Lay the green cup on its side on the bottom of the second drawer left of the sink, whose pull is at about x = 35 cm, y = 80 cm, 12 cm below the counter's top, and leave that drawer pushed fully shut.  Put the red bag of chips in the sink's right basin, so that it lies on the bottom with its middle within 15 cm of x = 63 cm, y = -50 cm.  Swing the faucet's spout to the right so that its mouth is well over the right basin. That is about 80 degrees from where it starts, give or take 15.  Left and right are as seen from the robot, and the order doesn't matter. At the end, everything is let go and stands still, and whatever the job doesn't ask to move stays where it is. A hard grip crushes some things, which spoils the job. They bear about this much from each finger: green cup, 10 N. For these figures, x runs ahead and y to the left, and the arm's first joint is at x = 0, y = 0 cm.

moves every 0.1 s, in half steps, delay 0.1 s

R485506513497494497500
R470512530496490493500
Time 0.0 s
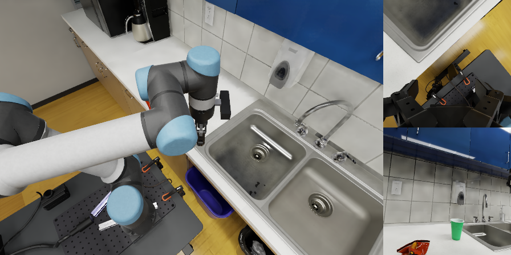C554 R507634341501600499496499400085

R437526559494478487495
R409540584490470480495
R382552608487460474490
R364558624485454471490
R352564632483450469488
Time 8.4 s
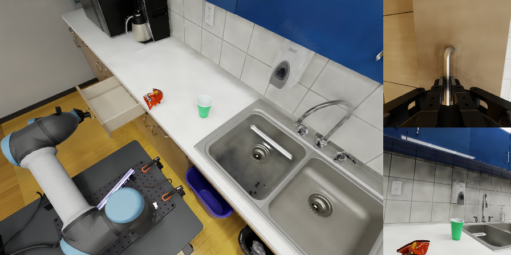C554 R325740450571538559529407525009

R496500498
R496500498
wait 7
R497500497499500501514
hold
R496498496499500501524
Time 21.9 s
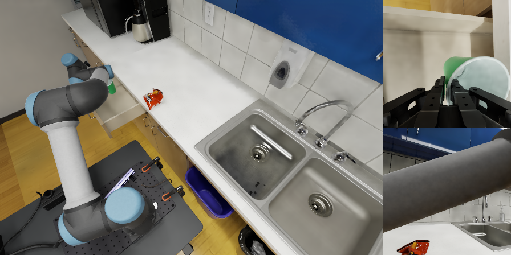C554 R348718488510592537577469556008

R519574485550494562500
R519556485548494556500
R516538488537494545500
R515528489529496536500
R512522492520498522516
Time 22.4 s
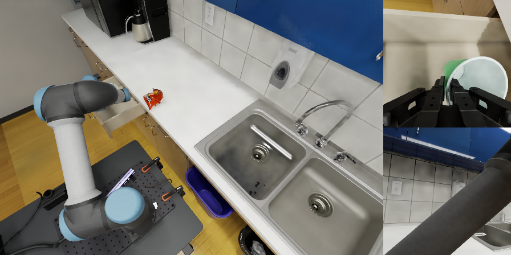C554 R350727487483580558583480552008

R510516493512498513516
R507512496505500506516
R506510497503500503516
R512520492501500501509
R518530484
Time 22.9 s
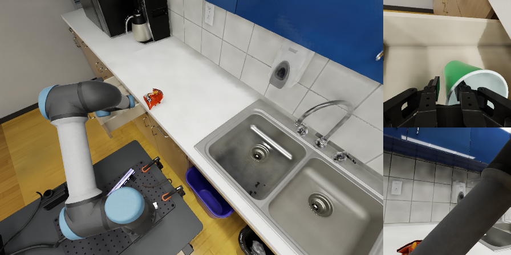C554 R351729486478576562584482552023

R525542474499500501500
R530548468497500503500
R535552464494500505500
R536554460493500507500
R538552458493500507500
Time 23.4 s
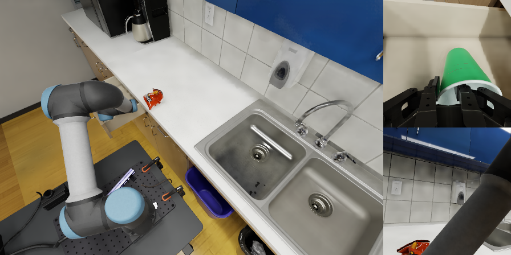C554 R355735481477576561584484552023

R539548457494500505500
R539540454
R542532451
R547518442
R553504434
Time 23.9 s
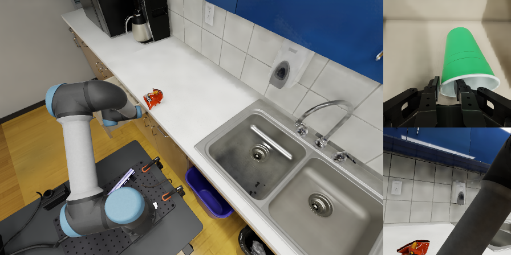C554 R361741474476577559584487552023

R546468435
R539438436
R526404445
R515382451
R509380459
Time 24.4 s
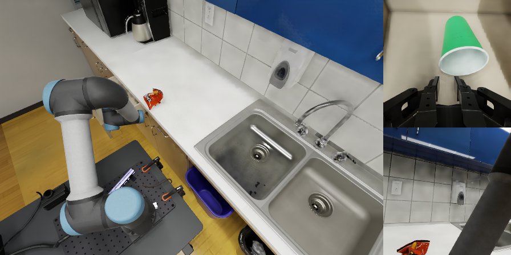C554 R366734464475577559584487552023

R505384466
R503406473
R501426480
R499450487
R499468493
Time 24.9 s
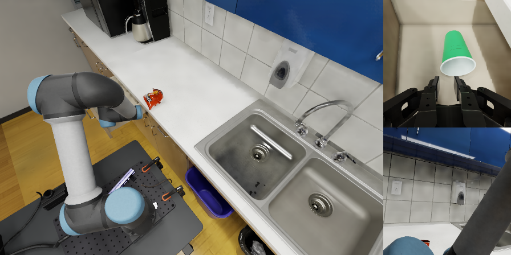C554 R367720460475577559584487552023

R499482496
R499488499
R499494499
hold
hold
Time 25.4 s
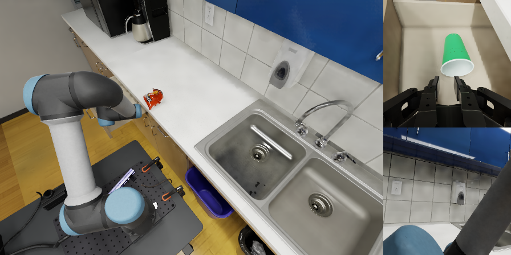C554 R367718459475577559584487552023

hold
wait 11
R489488485
R480478469
R455464435503502497500
R434452409503506495500
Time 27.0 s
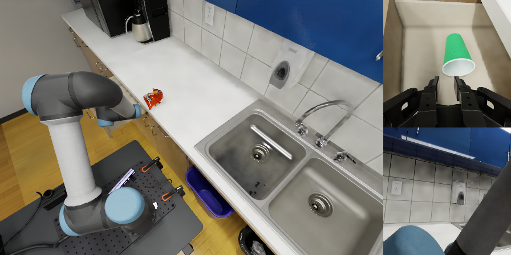C554 R366717457476577559584487552023

R414454392511522477500
R400458383516536461500
R392470382521550446500
R383476382526558436500
R388496390528560432500
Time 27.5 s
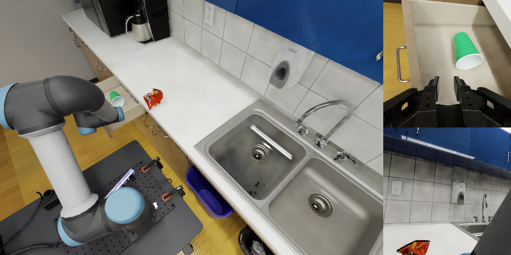C554 R352712441499576565588469537023

R392512398531560429500
R413564417529544434500
R431612435529530436500
R453640456523516445500
R472658472520508450500
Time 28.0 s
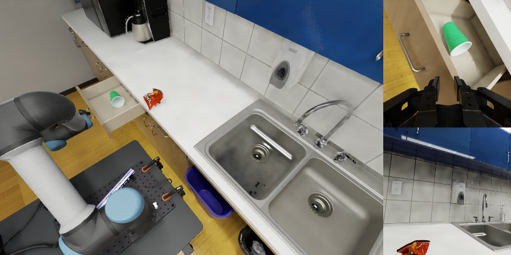C554 R338721429540559570577437509023

R489644488513504461500
R503628497509502468500
R519598512507500478500
R533574524504500486500
R541548533502500493500
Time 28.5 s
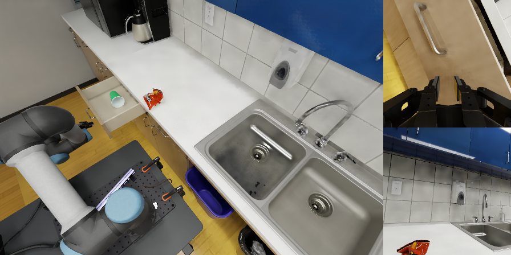C554 R338741428551547573564424504023

R547530538
R553516544
R555508547
R565504555
R574502562
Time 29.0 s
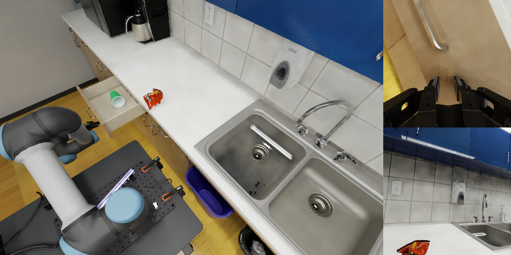C554 R345744434551546573563423504023

R591502574
R606502585
R617502594
R623502599
R626502602
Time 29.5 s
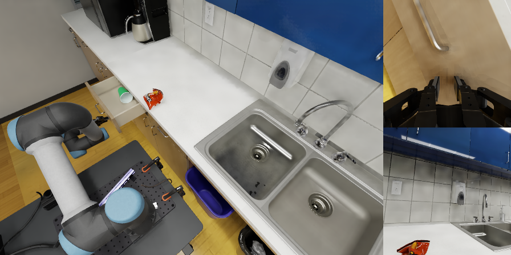C554 R359744446551546573564423504023

R627502603
R629502605
R629502605
R629502605
R627502603
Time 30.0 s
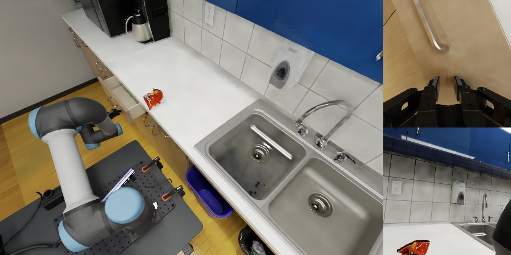C554 R377744461551546573564423504023

R617502594
R606502585
R591502572
R577502560
R561502547
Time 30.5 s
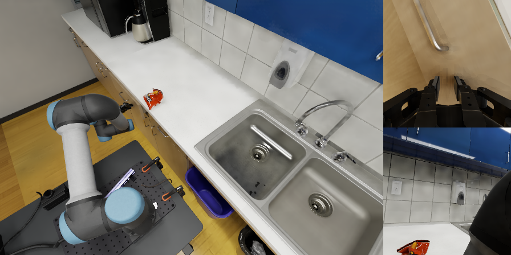C554 R392744474551546573564423504023

R549502537
R539502529
R534502526
R526502517
R519502512
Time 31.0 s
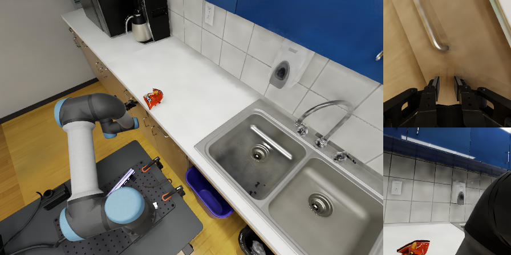C554 R398744479551546573563423504023

R512502508
R510502505
R508502503
R507502502
R507502502
R507502502
R507502502
R507502502
R507502502
R507502502
R507502502
R507502502
R492498488
R476494473
R449476441
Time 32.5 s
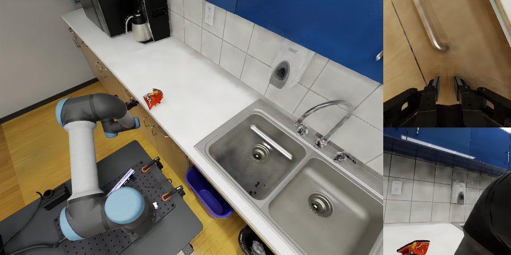C554 R399744480551546573563423504023

R425456414
R436412404488500511500
R453372403475500523500
R486338413464500532500
R510314421457500539500
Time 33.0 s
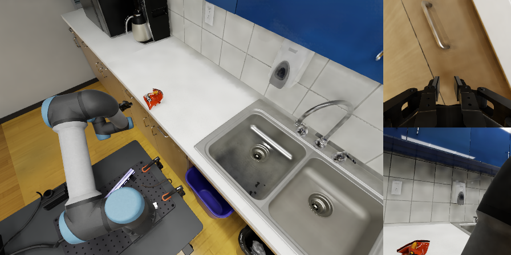C554 R390733468549553570567427508023

R532304428454500541500
R546298432452502543500
R569304436451502544500
R587308438449502545500
R616326444446502548507
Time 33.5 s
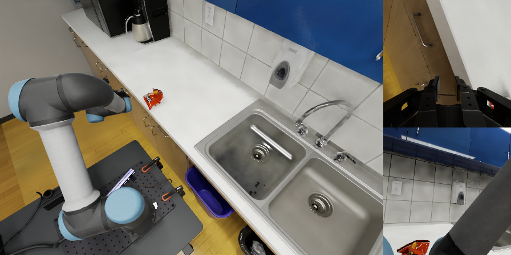C554 R396704459534577554581447524023

R637342450443502551507
R662368457443502551515
R680388465443502551515
R693406472446502551518
R701418479448502550514
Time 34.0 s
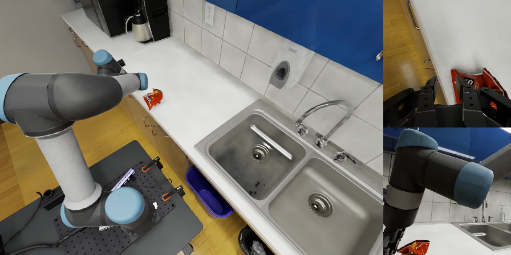C554 R419684453513595527591478535034

R698426481449502548517
R695432484452502546513
R675438486458502540514
R655448487463502536510
R620460490472502528509
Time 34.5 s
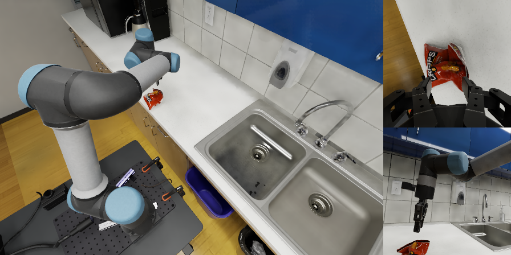C554 R447674451490600502593508536051

R592470492477502523505
R560480495486502515500
R537488496492500509500
R520494498497500505500
R510496499
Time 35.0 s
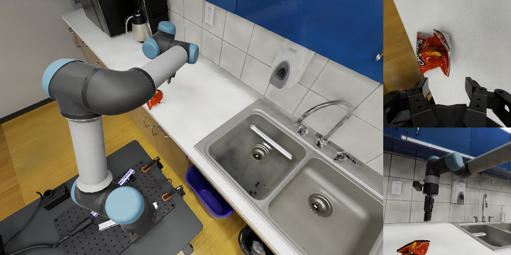C554 R458671450481598493592520534056

R504498499
hold
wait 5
R496518498499502499500
R492538497
R483574493499506499500
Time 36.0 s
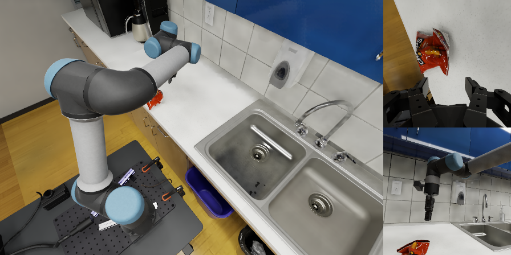C554 R459671450480598493592521534056

R475604490500510500500
R471616488500508500500
R470620487500508500500
R471614488
R474606489
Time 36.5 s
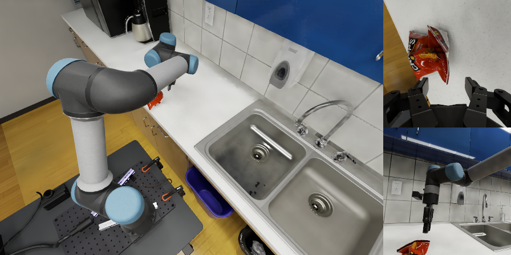C554 R456686449481598494593520530056

R476588492499500501489
R481572493499500501489
R483550493499500501460
R483532493499500501460
R488520495499500499460
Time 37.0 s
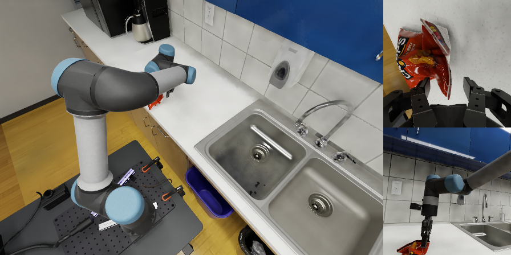C554 R454697448480598494593521529045

R489512497499500499460
R492508497499500499462
R493508495500500500475
R496494496499498501478
R497482497499498501478
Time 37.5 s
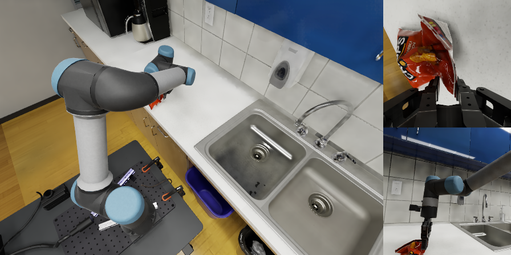C554 R453697448480598494593520529022

R497448497499498501479
R499418499
R500410500
R500414500
R500436500
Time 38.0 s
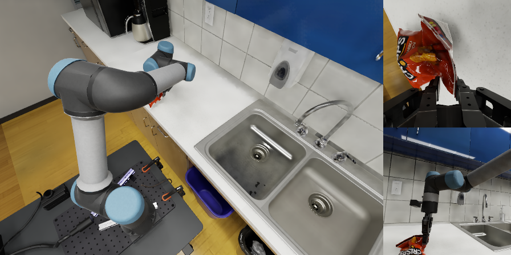C554 R453689448480598493593521530021

R500456503
R500472503
R500482503
R500488503
R501490501
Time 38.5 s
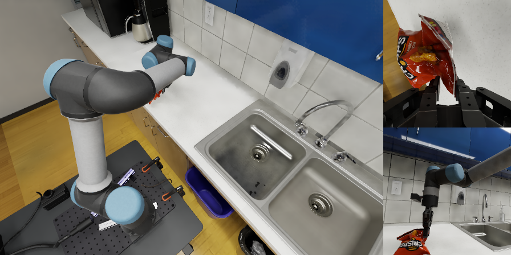C554 R453685448480598493593521530021

R501492501
R500494500
hold
hold
hold
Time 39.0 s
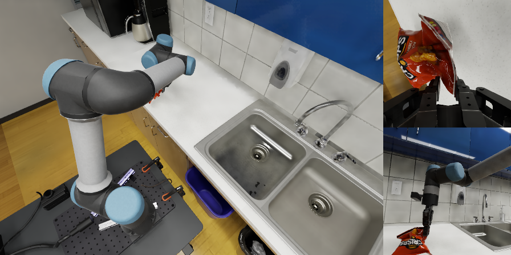C554 R453683448480598494593521530021

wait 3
R516498485
R531494472
R567492440500512500490
R598492412499522499490
R628494388499532499490
R647498371499538499490
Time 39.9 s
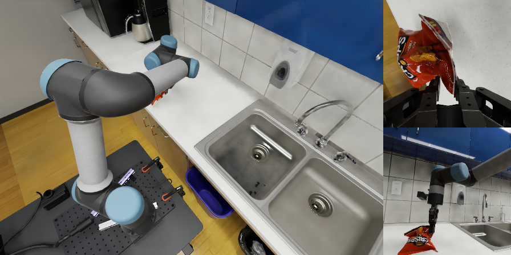C554 R461682441480598495595521525021

R659500360500542500490
R665502355500544500490
R668502352500546500490
R670502351500546500490
R668502349500546500490
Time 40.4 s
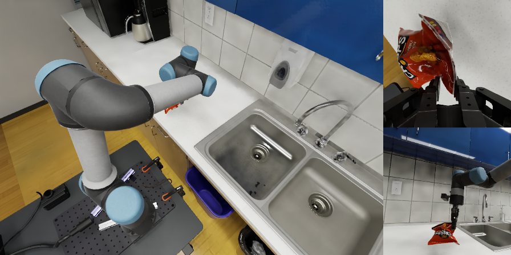C554 R486682420479598499598521503021

R668502349500546500490
R668502349500546500490
R668502349500546500490
R668502349499546499490
R670502348499546499490
